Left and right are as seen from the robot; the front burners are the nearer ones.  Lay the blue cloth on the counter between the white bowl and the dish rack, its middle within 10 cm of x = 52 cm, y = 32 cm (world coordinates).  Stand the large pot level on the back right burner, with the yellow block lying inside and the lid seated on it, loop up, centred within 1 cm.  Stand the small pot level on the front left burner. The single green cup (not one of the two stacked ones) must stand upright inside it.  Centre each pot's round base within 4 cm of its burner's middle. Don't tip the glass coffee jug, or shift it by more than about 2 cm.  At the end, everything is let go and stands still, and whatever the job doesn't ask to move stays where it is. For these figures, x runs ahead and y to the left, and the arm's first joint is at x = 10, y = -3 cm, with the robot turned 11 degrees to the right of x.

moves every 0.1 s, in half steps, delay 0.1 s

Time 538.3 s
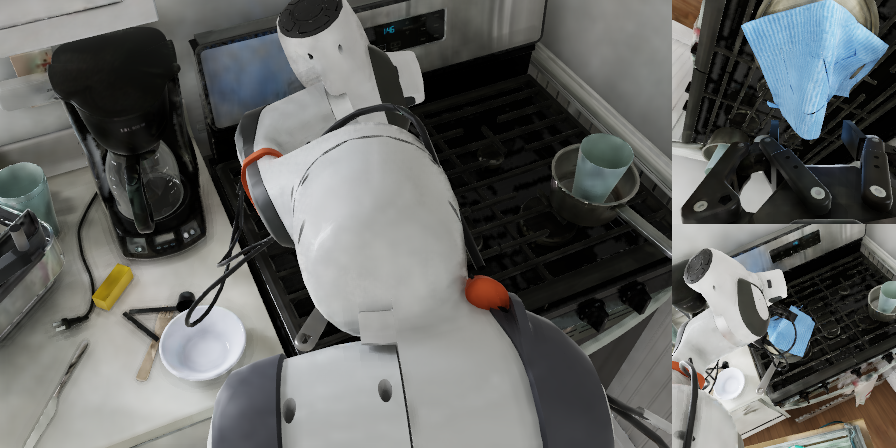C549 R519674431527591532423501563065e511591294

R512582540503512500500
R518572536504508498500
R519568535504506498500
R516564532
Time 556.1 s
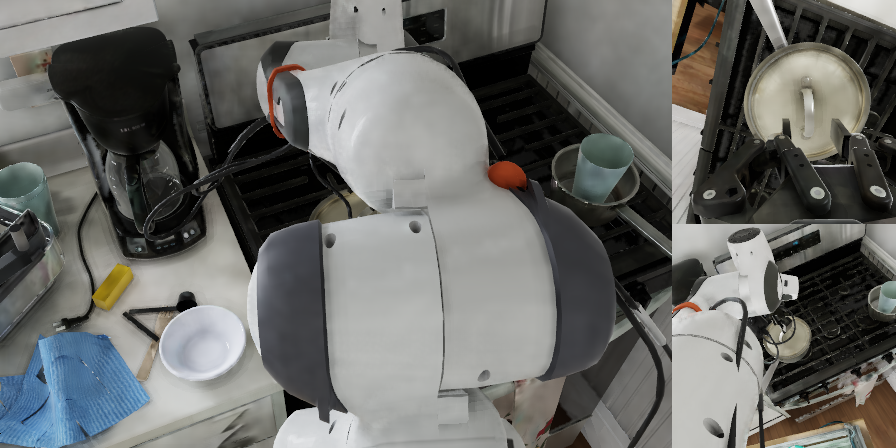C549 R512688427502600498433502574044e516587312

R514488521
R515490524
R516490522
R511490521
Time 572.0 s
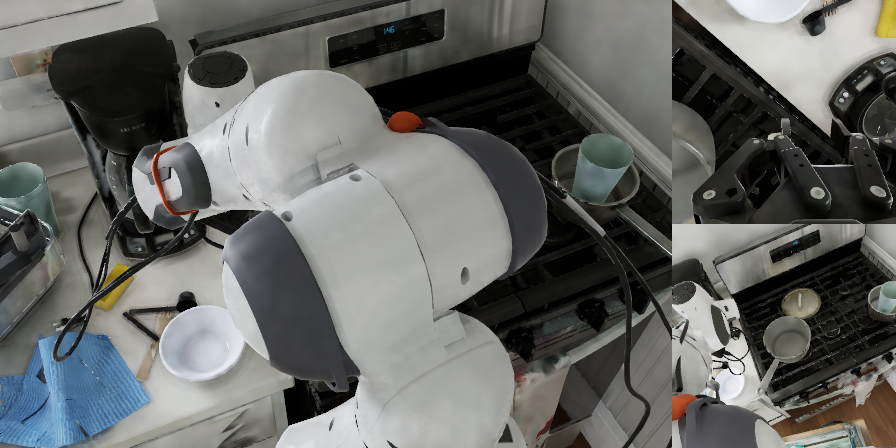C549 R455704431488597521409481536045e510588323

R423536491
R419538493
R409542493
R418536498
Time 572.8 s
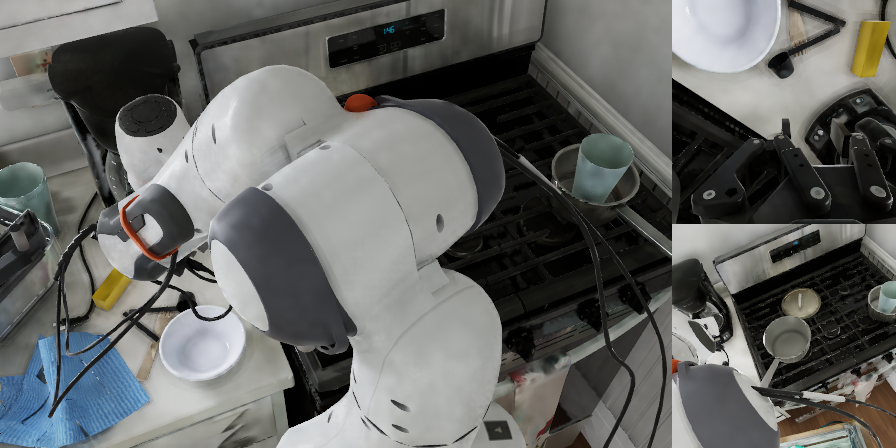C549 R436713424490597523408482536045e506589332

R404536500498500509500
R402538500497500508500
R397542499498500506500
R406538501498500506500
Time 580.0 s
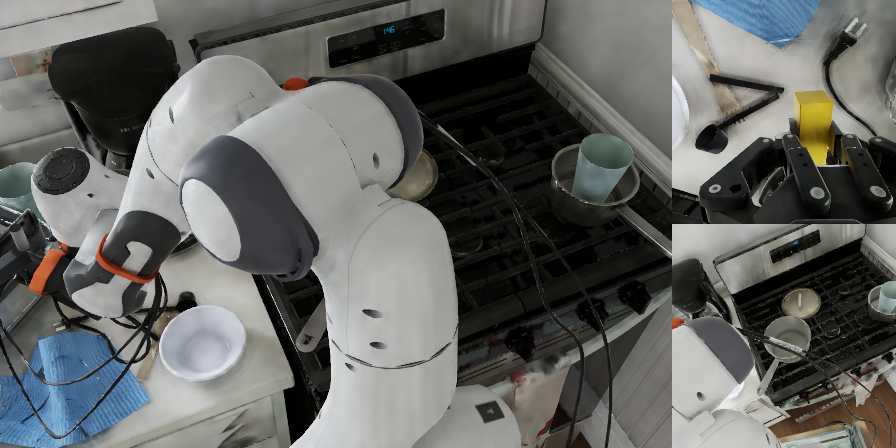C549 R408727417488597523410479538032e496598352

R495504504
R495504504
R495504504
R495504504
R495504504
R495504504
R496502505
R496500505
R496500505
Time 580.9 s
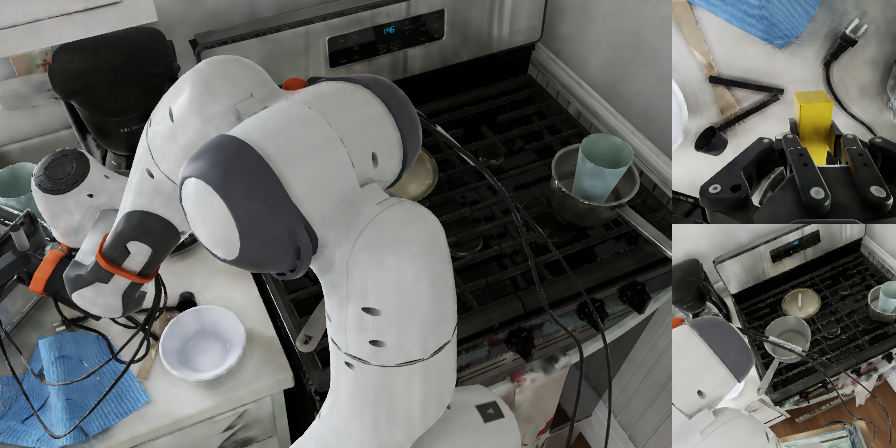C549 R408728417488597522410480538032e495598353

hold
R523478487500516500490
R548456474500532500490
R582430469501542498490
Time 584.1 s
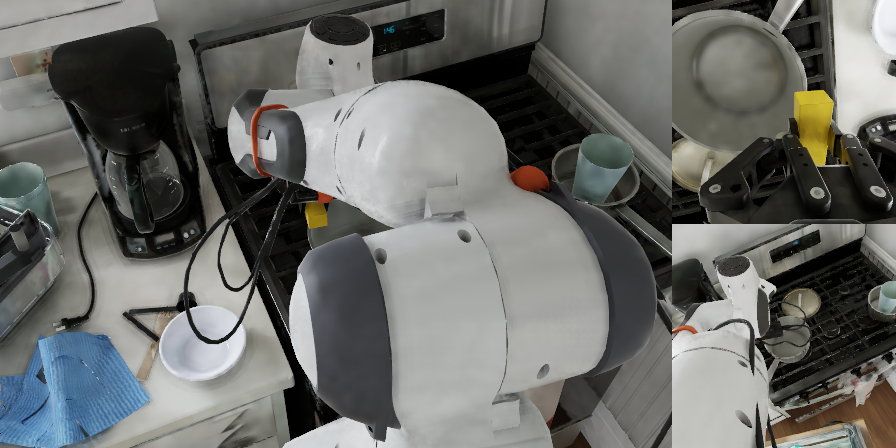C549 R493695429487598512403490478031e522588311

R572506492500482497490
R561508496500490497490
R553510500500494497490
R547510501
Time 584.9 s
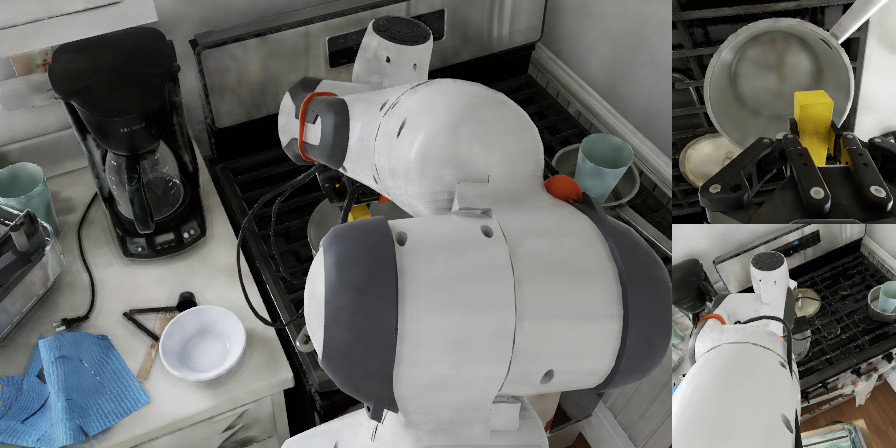C549 R507697430486598511405490469031e524588312

R530506508
R530506508
R525506507
R521504506
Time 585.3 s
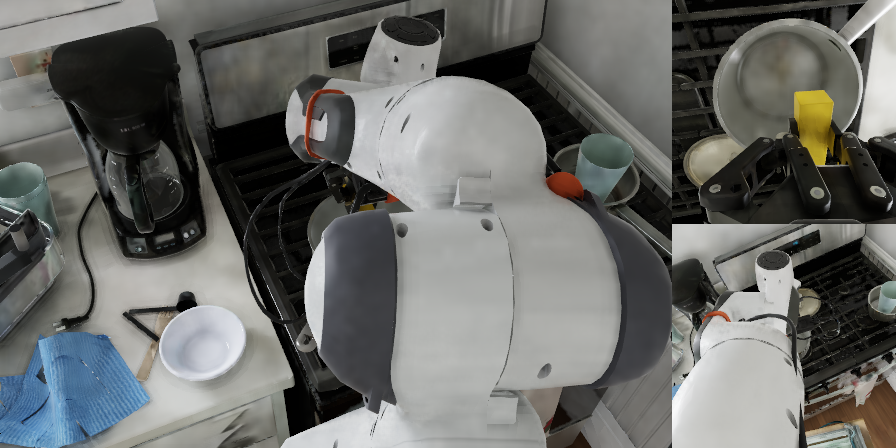C549 R510697430486598511406490469031e524588313

R516502505
R512502504
R512502504
R510502503
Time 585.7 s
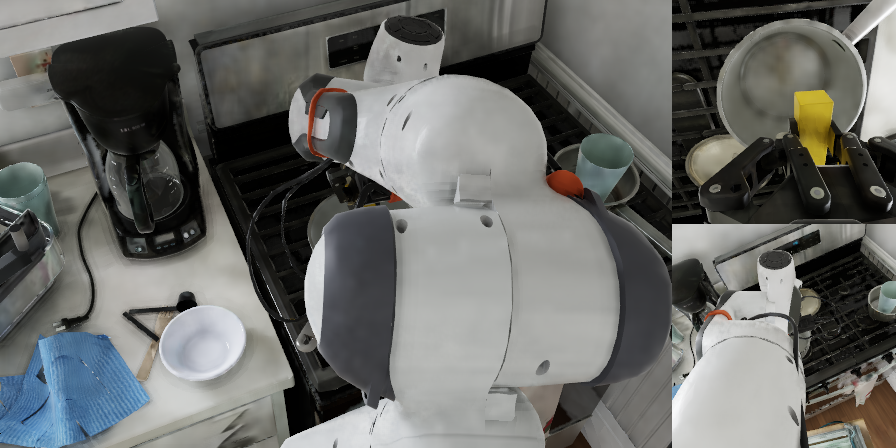C549 R511698431486598510406490469031e524588313

R509502502
R504500501
hold
hold
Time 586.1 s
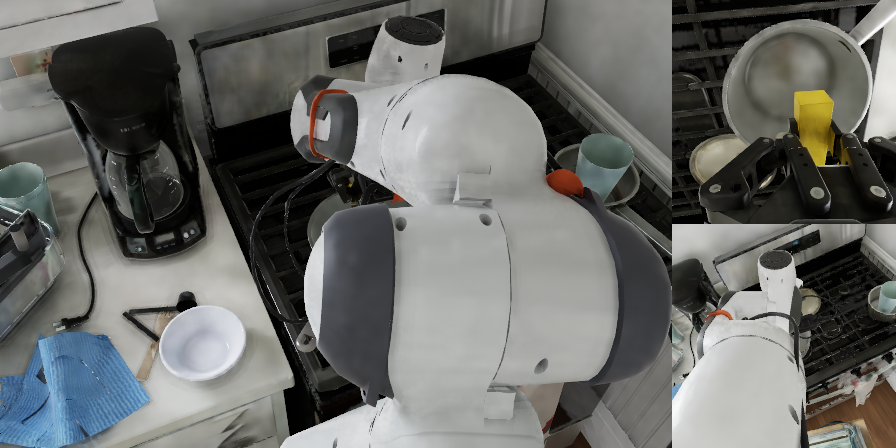C549 R512698431487599511406491468031e524588314

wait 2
R499530504
R498560506
R499576504
R497594500
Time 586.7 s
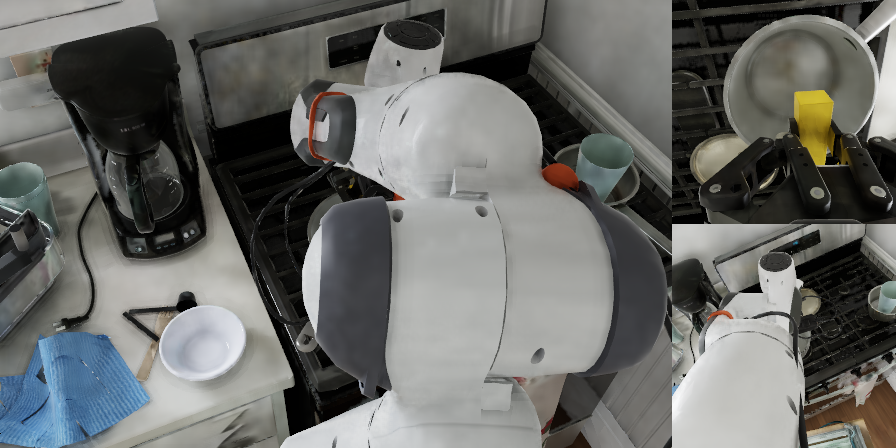C549 R513701432488599512405492468031e524588316

R495600496
R491600495
R489582494
R489570494
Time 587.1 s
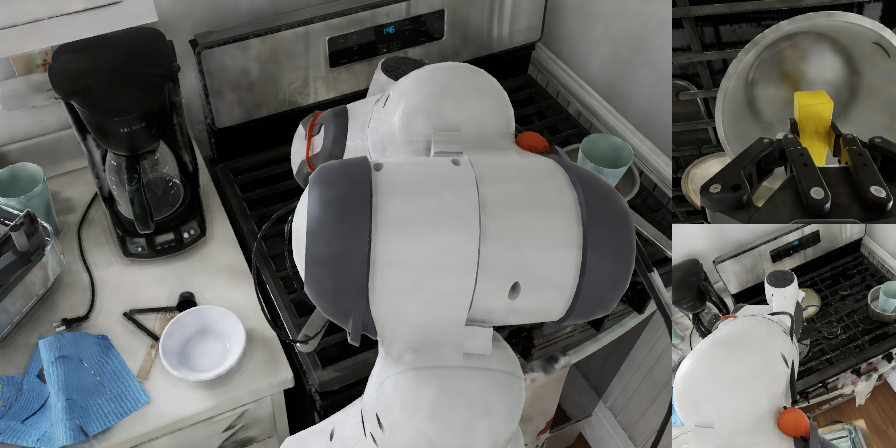C549 R514713433489599511406493468031e522588324

R488558496
R486550495
R488544493
R488538493
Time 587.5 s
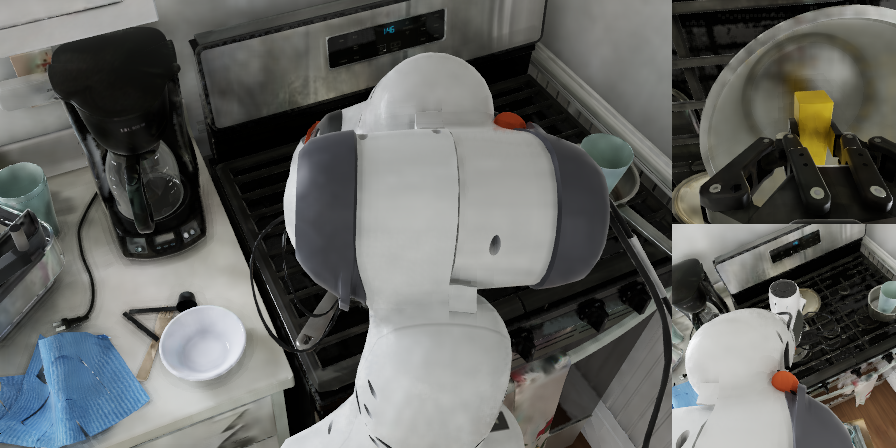C549 R514723433489599511406493468031e520588332

R488532493
R489526494
R490524493
R490522493
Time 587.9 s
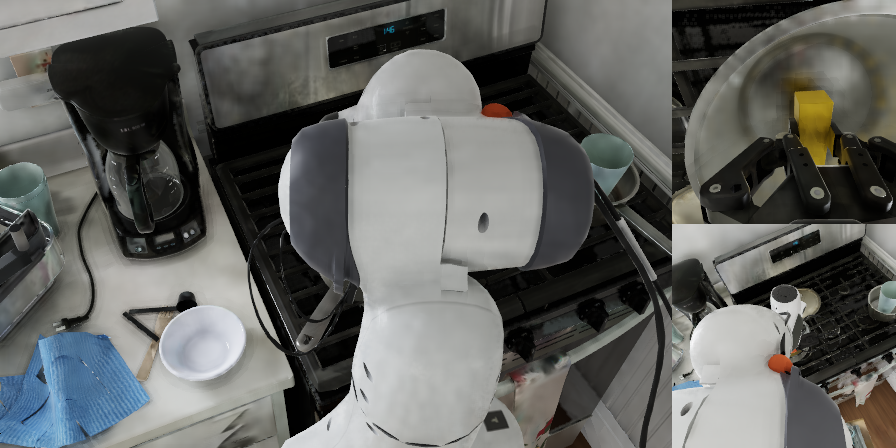C549 R513728433489599510406493468031e519589336

R489522491
R489516491
R489512491
R489506491
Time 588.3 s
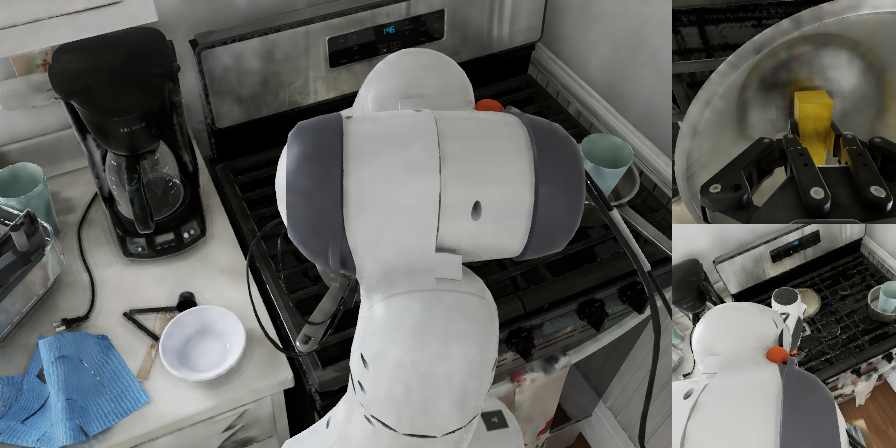C549 R513730433489599510406493468031e518590338

R490504493
R490502493
R490502493
R492502491
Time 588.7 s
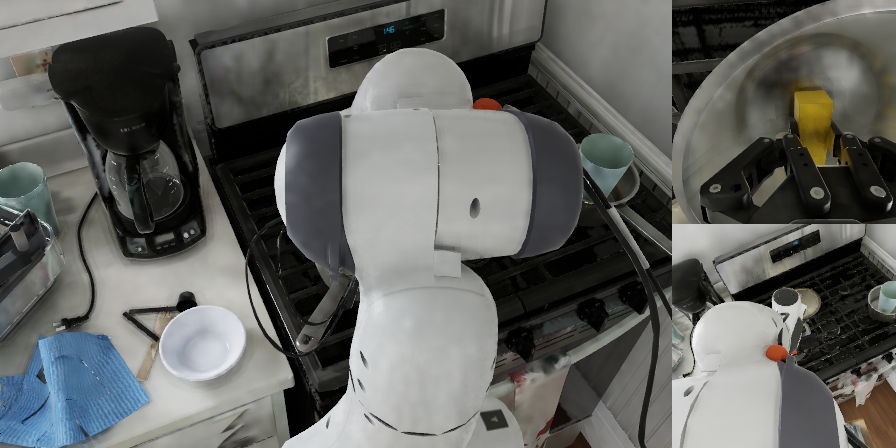C549 R513731433488599510406492468031e518590339

R493500492
R496498495
R500496497
R501496498
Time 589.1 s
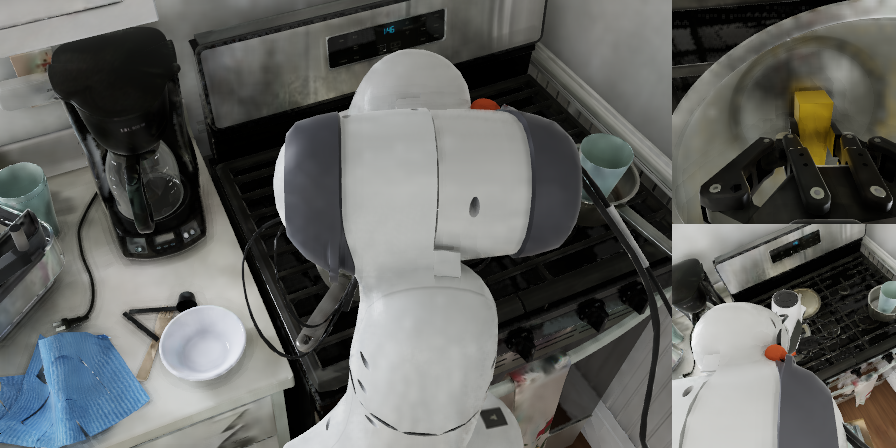C549 R512731432488599511405491468031e518590339

R501496498
R498496499
R498496499
R498496499
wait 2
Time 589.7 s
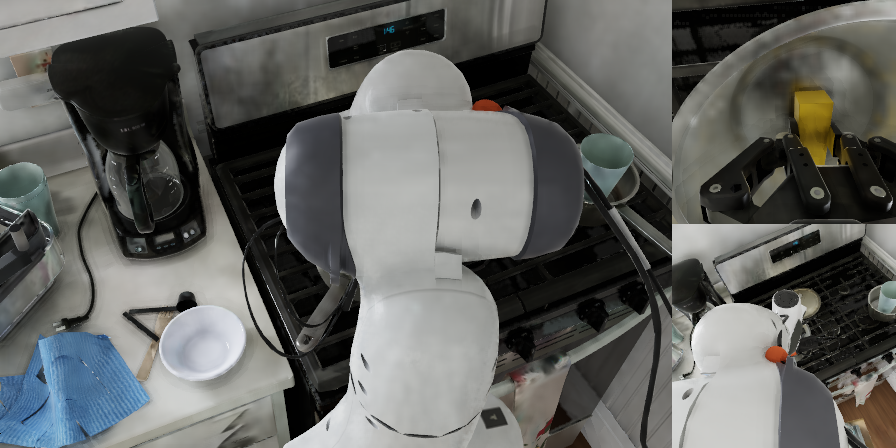C549 R512731432487599511405491469031e518590338

hold
R500500500498500499514
R500502500498500499512
R500500500498500499512
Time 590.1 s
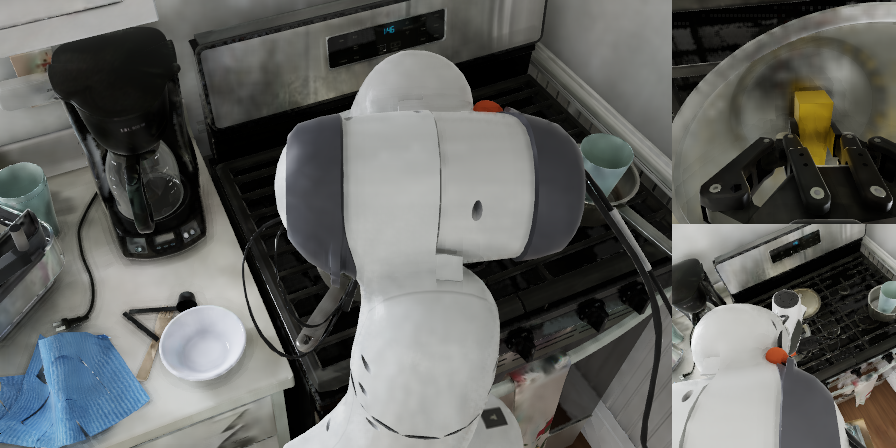C549 R512731432487599511405491468033e518590338

R500502500498500499506
hold
hold
hold
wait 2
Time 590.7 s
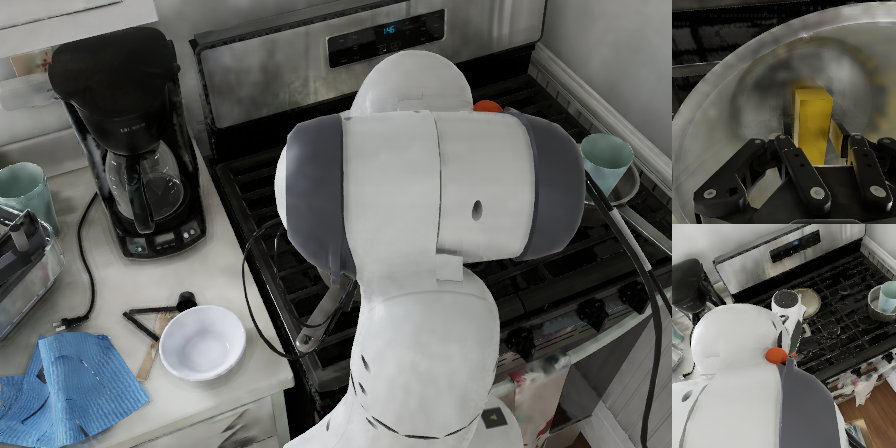C549 R512731432487599511406492468043e518590338

hold
hold
hold
hold
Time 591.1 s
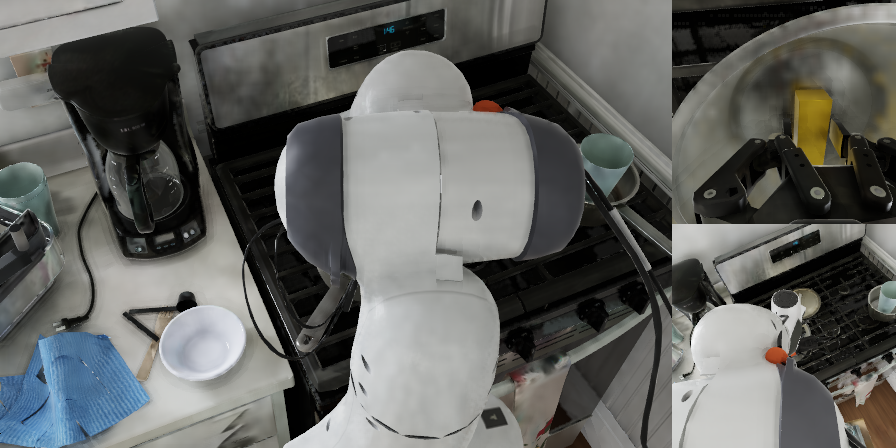C549 R512731432488599511406492468043e518590338

hold
hold
R502460501
R502422501
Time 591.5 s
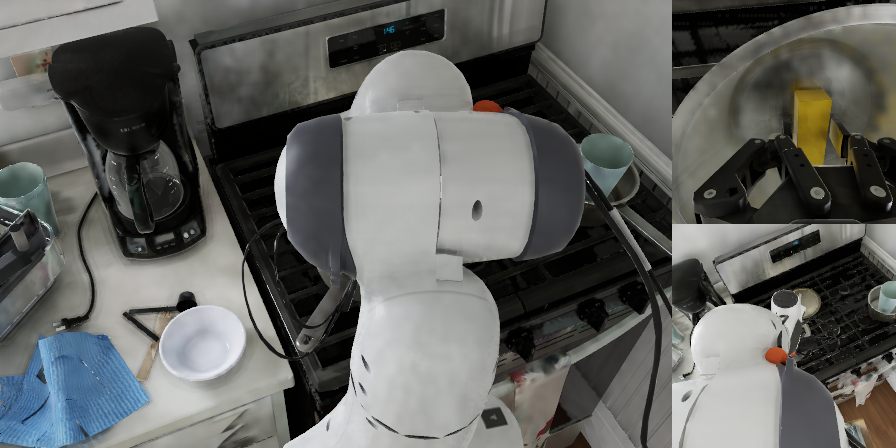C549 R512731432488599510405492468043e518589337

R502376501
R498340499
R479352481505494494500
R458378463504488485500
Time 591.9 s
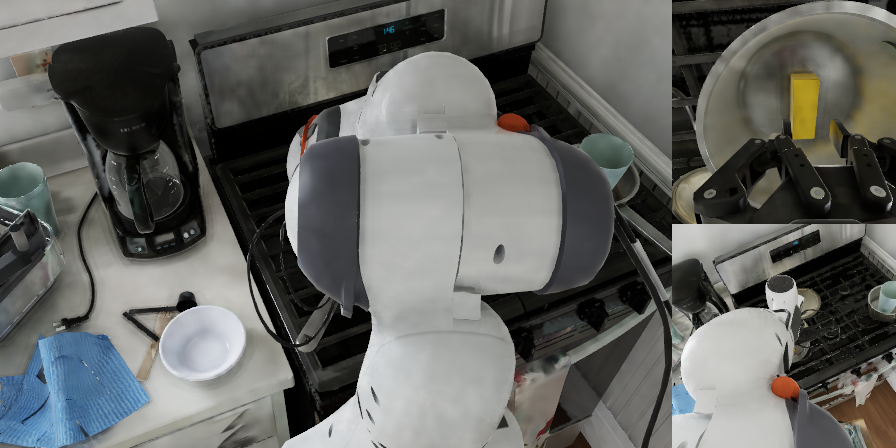C549 R512716433489599509406493468043e521588328

R436424446503482477500
R428458440501480473500
R434482442501480473500
R459496455501486483500
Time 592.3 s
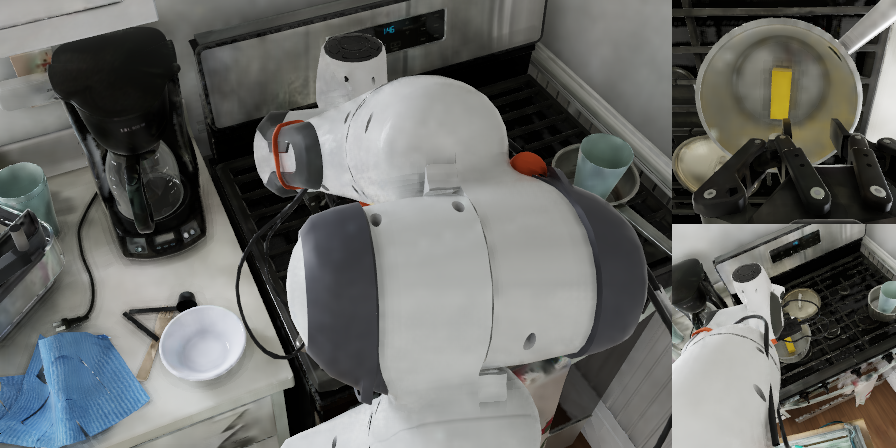C549 R503703428500600509408504460043e521587315

R468498463501488486500
R474496468501490488500
R473494469501490488500
R470494470500490490500
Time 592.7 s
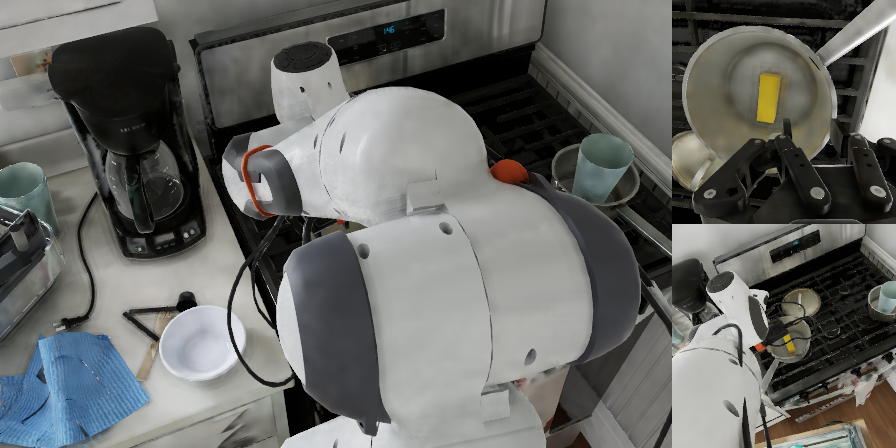C549 R498703423509599509412512455043e520588312

R474494472500490493500
R477496475500492493500
R478496476500492493500
R480496477499492494500
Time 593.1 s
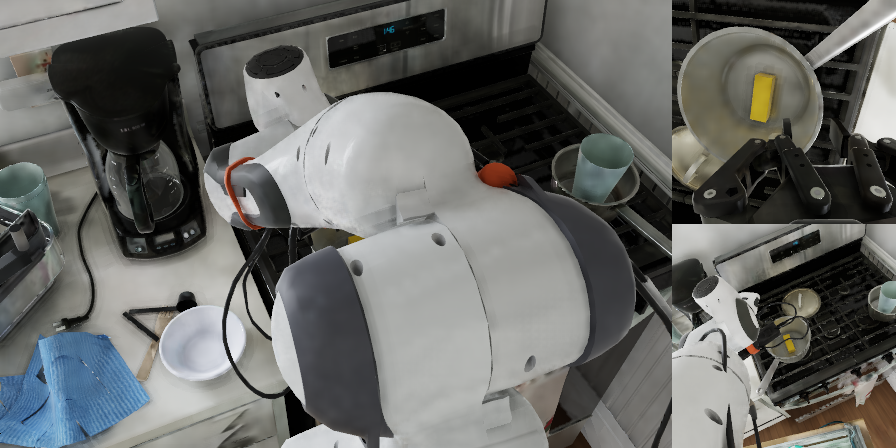C549 R495702421514599510414517451043e519588311

R478496476501492496500
R482496481500494497500
R488498483
R493498487
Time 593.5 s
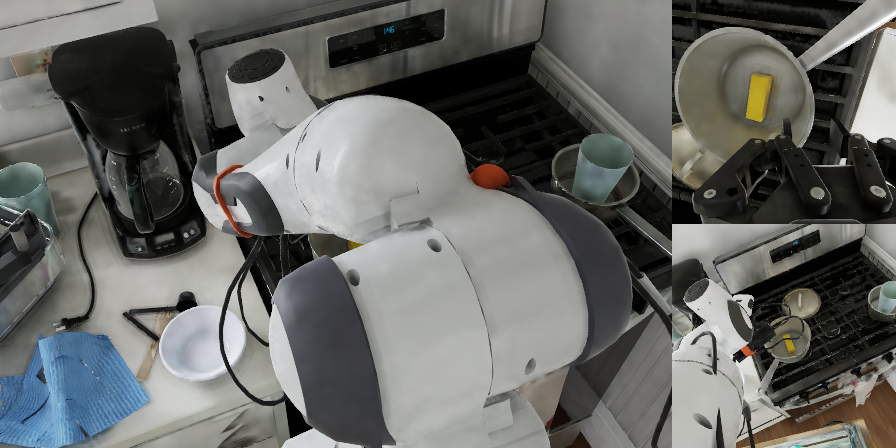C549 R493702419516598510416519449043e519588310

R494500488
R493500490
R493500490
R495500491
R496500492
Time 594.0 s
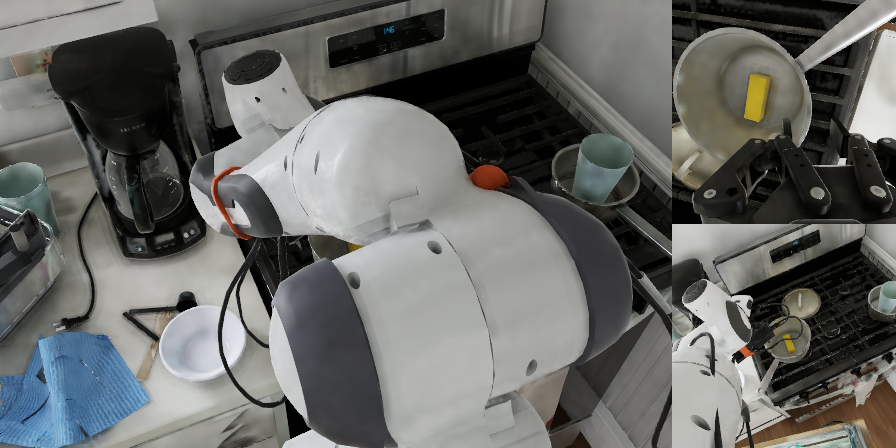C549 R492702419516598510417519448043e519588310

R499500494
hold
hold
hold
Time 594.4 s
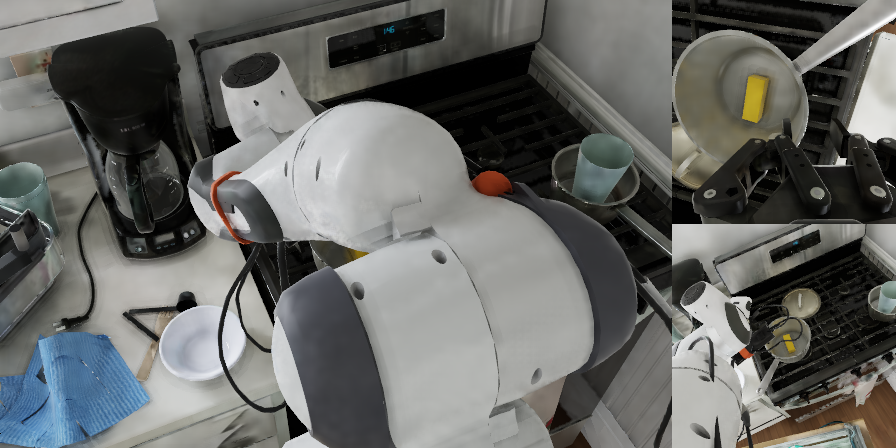C549 R492701418516598510417519448043e519588309

hold
hold
hold
hold
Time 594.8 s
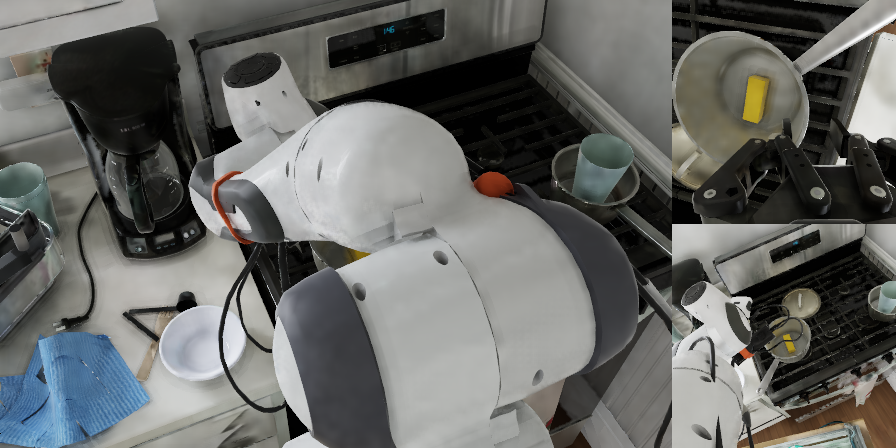C549 R492701418516598510417519448043e519588309

hold
R500526507500506500500
R502552514500512500500
R505576516500510500500
R510592520501508498500
R516588522
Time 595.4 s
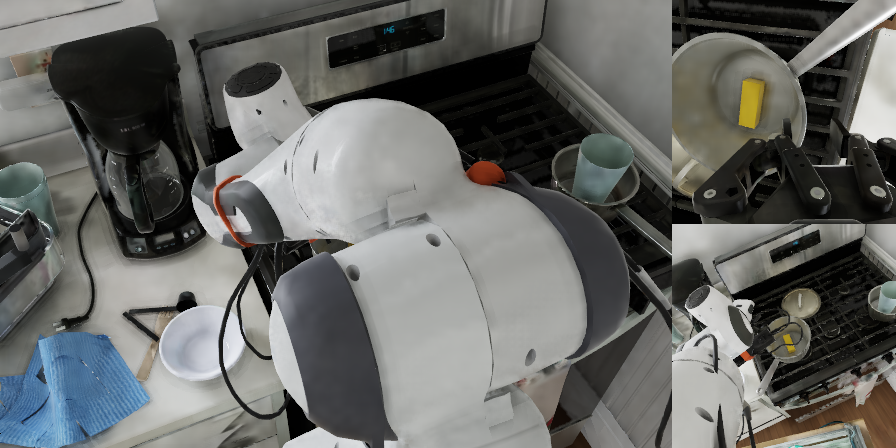C549 R492707418516598509415518451043e518588312

R517578521
R512550517
R508528516
R506512515
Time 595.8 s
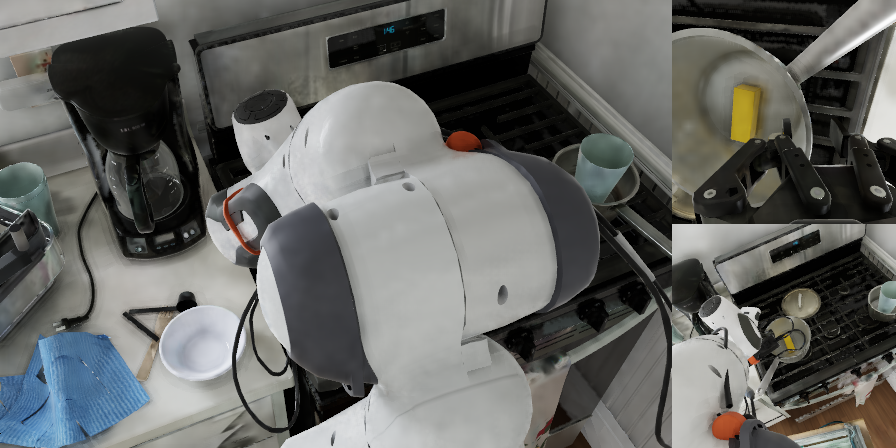C549 R493717419517598508414519453043e516587320

R505504514
R506502512
R506502512
R504504511503500500460
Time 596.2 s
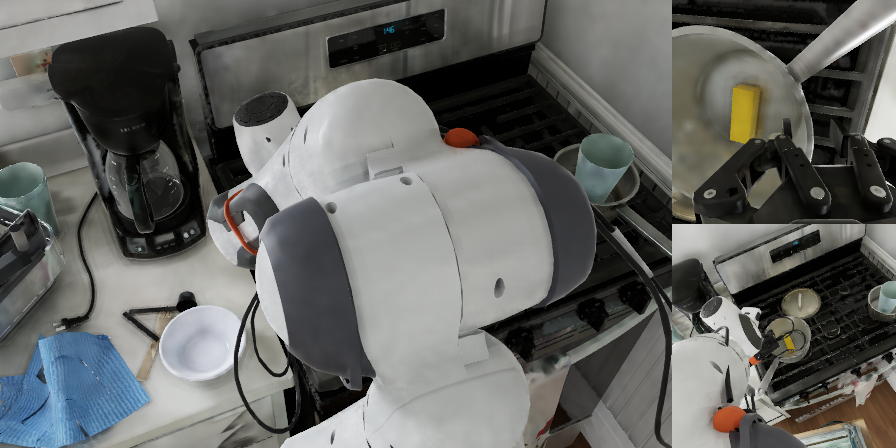C549 R493718419517598509414519453043e516587321

R502504507502500501460
R499504504500500500460
R499502502500498500470
R497500500500498500480
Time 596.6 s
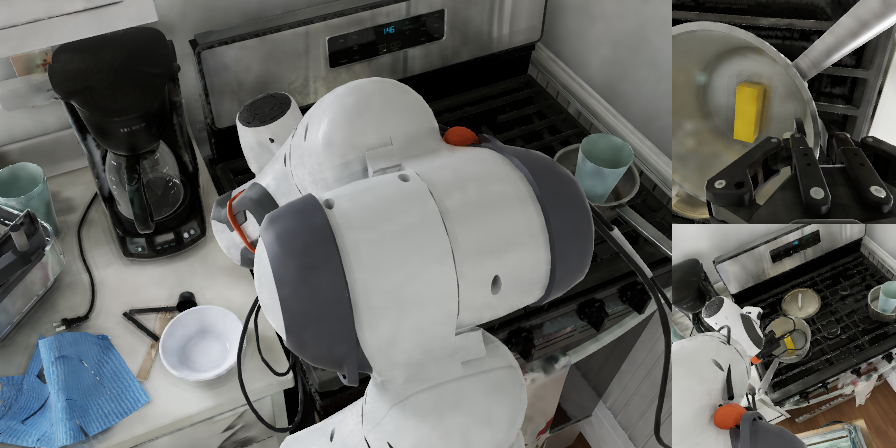C549 R494718420517598510414519453015e516587322

R499500502500498500490
R500500500500500500492
R500500500500500500492
R500500500500500500492
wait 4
R498482499
R500466500
R498438499
R498410499
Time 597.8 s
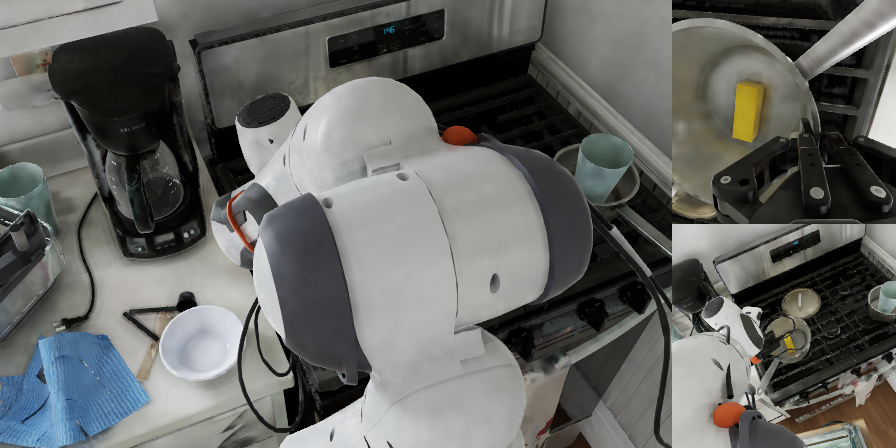C549 R494718420517598510414519453008e516587321

R498412499
R496420502
R494438501
R494452498
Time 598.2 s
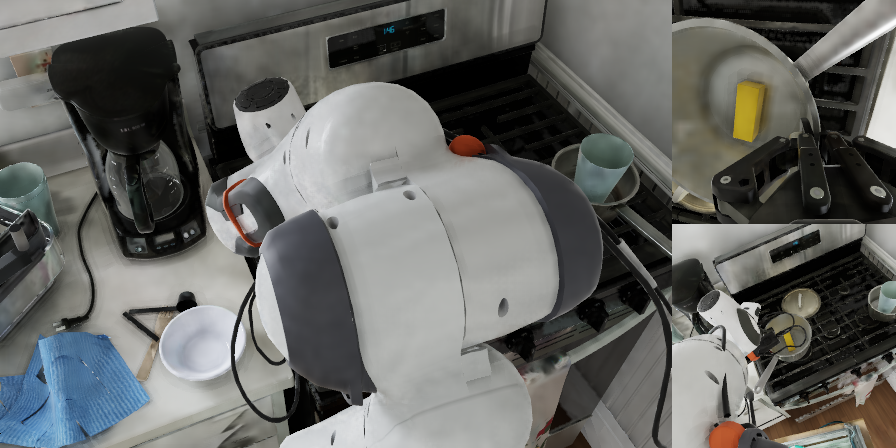C549 R495713421518598509413520454008e516587318

R492460497
R492460497
R493462500
R496470502
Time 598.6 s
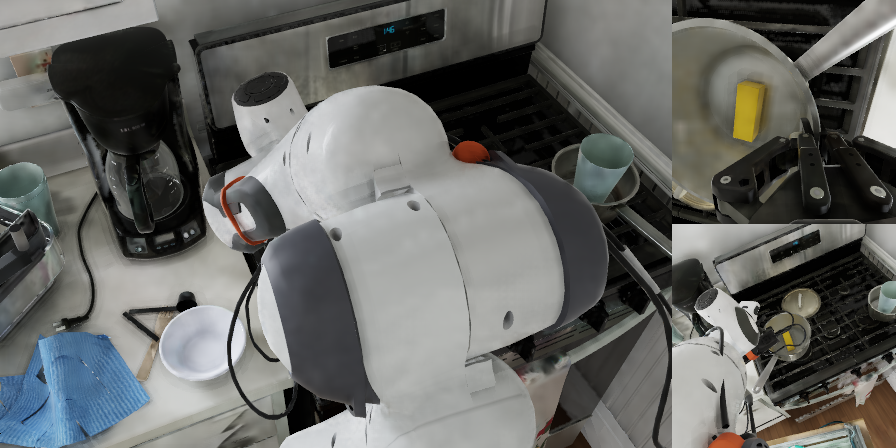C549 R494710420517598509414519453008e517587316

R500482503
R503496502
R504506501
R502510501
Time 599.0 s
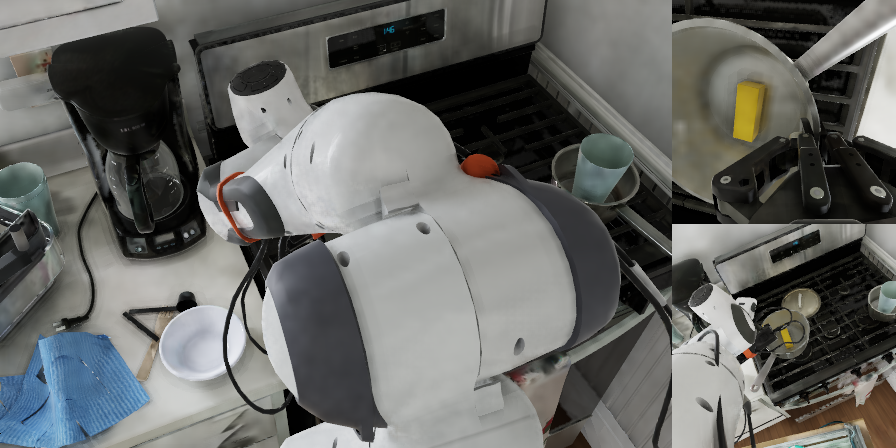C549 R494706420517598510414520453008e517587313

R500510500
R499510502
R499508502
R499506502
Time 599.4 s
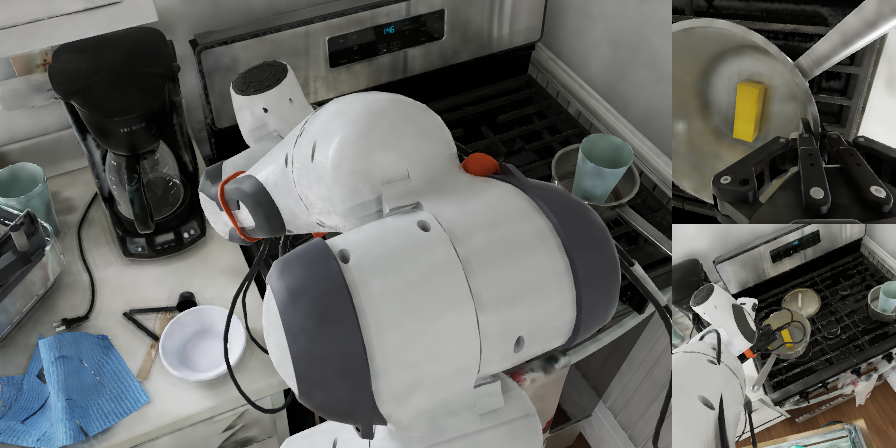C549 R494706420517598510414519453008e517587313

R498504503
R498500503
R499498504
R499498504
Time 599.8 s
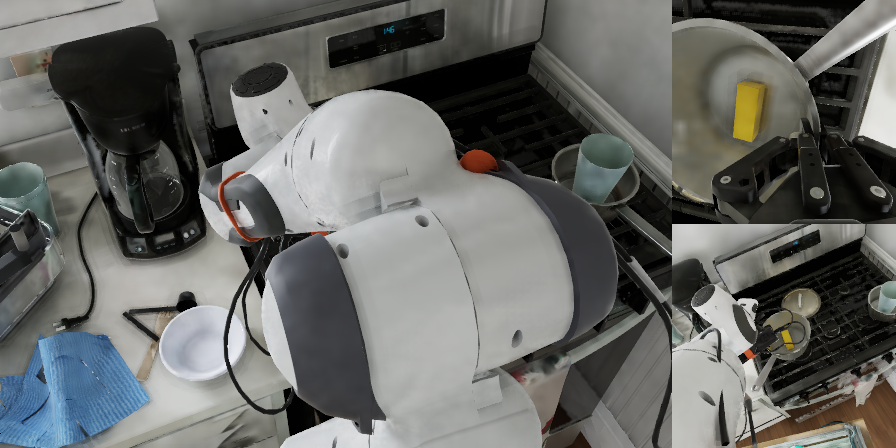C549 R494707420517598509414519453008e517587314

R499498504
hold
hold
hold
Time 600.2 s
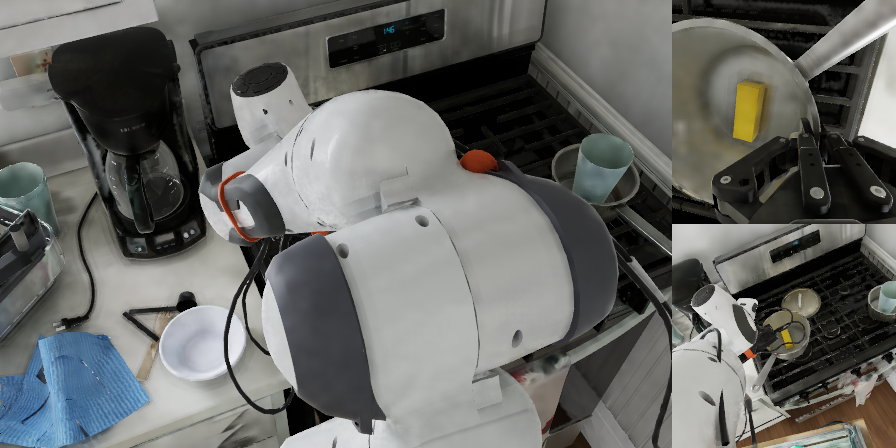C549 R494707420517598510414519453008e517587314

hold
R520490520500498500492
R540478540
R550472553500494500492
R563470566498494499492
R569474571497492498492
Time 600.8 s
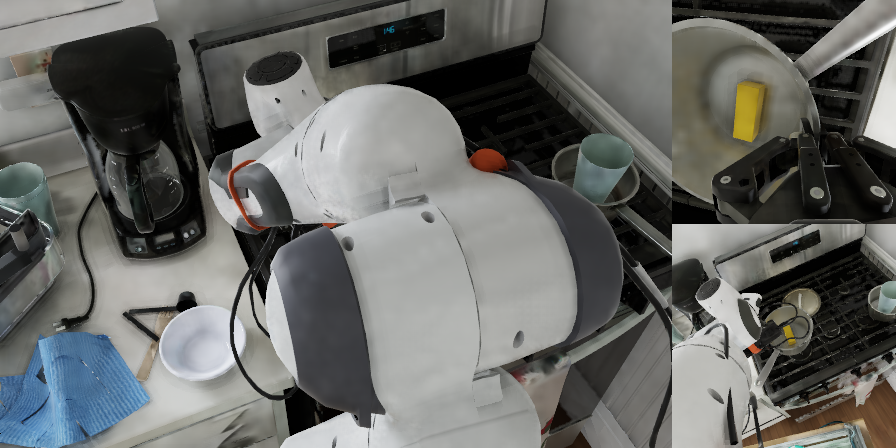C549 R498704425515598511414518452008e518587315

R572476573496492495492
R560482559496494495492
R561486562496492495492
R564490564496492495492
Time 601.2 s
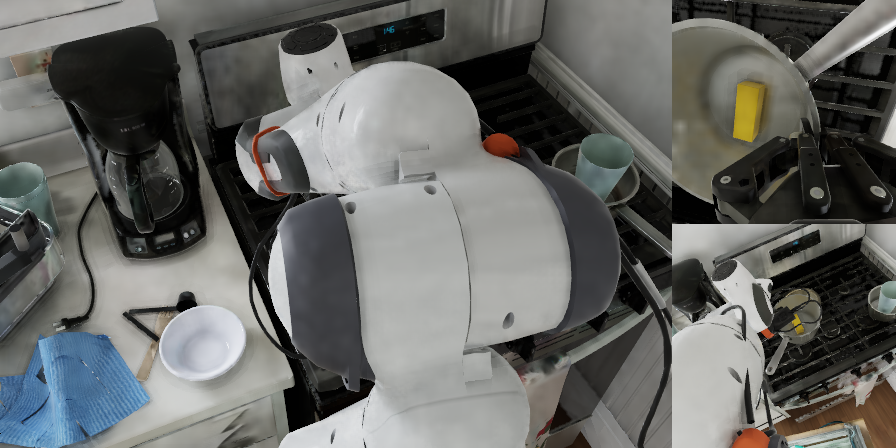C549 R506701434514598512415518451008e518587320

R569490571495490494492
R562492560496492495492
R564496564496490495492
R564498567495490496492
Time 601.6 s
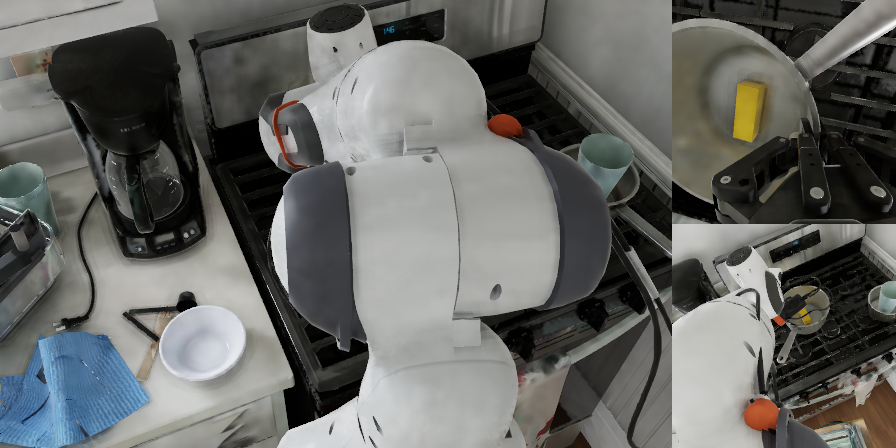C549 R515699443514598512417519448008e518588326

R569500574495490496492
R558500565497492498492
R559502568497492498492
R556502571497492500492
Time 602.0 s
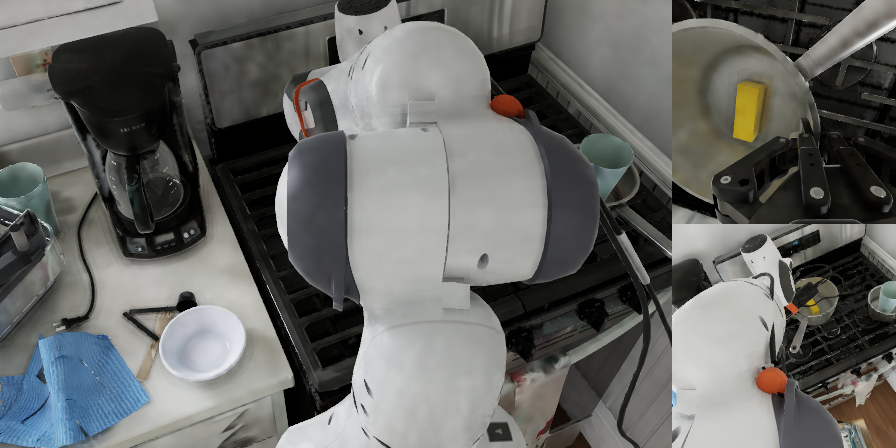C549 R524699451516598512419520445008e519589333

R560502576497492500492
R552502567497494500492
R555502570497494500492
R558504572497492500492
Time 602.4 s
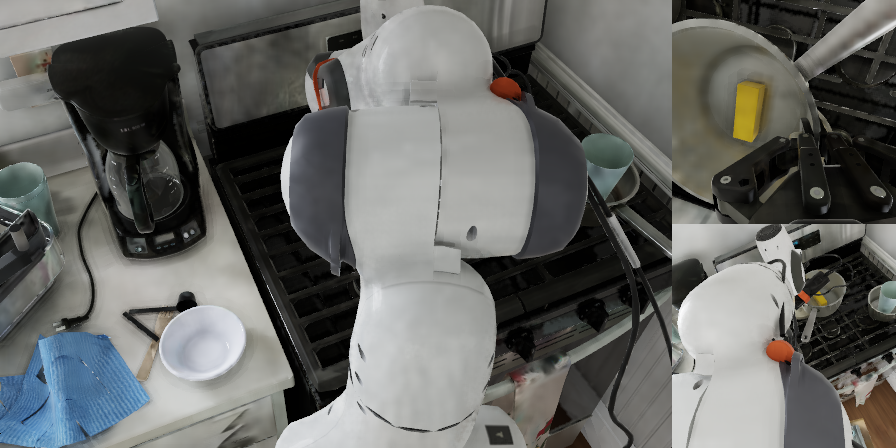C549 R533699460516598513421520443008e519590341

R561502578497492500492
R553502566497492500492
R556502568497492500492
R559502571496492502492
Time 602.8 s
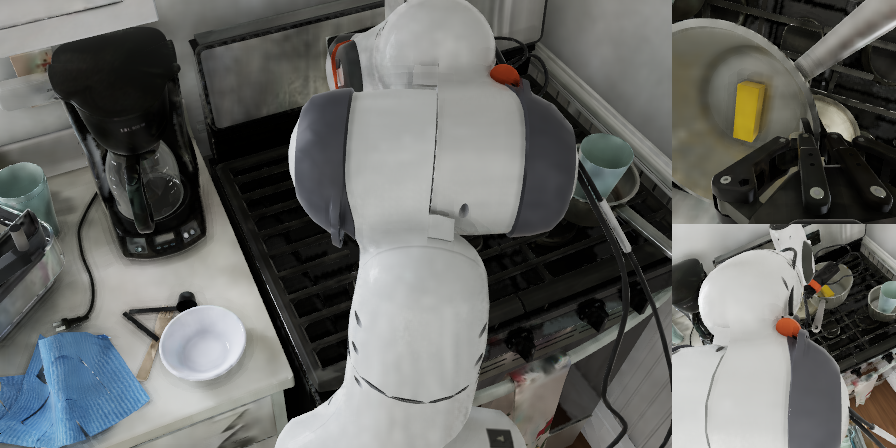C549 R541699469516598513423521440008e520593349

R564502577496492502492
R554502567496494502492
R558504572499494502492
R558506575499492502492
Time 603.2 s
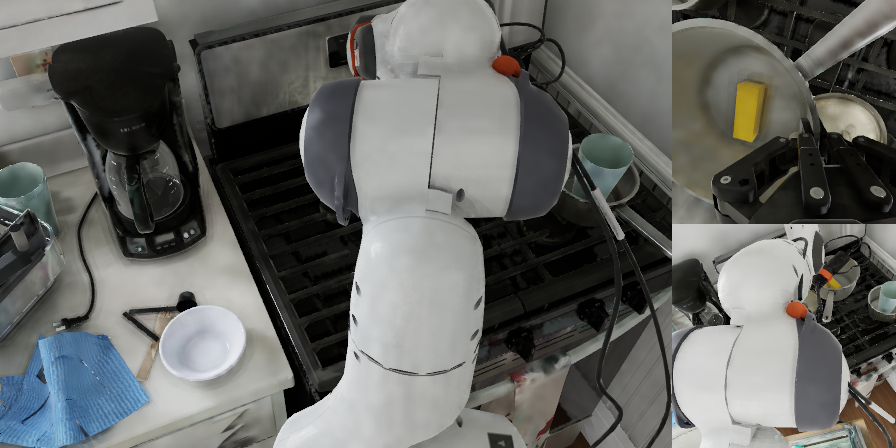C549 R550699478515598513424520438008e522597357

R563506582499492502492
R555506570499492502492
R553522569499492502492
R549540568498492503492
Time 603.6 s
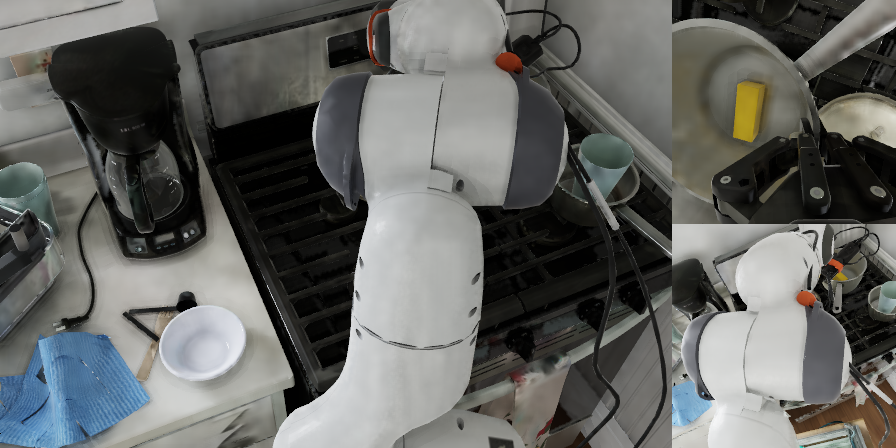C549 R557699485515598514426520436008e524601364

R549552568498494503492
R540548559498494503492
R527552546
R514550534
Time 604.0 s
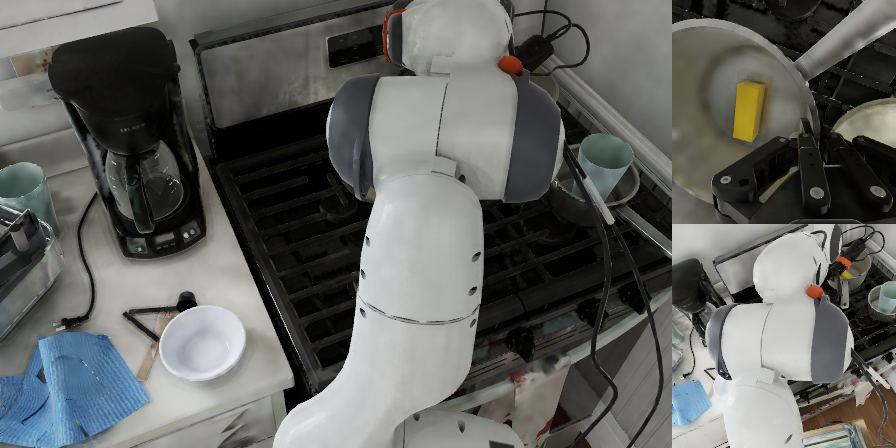C549 R565706493515598513428520433008e526608372

R505546524
R503542520
R503534520
R505528519
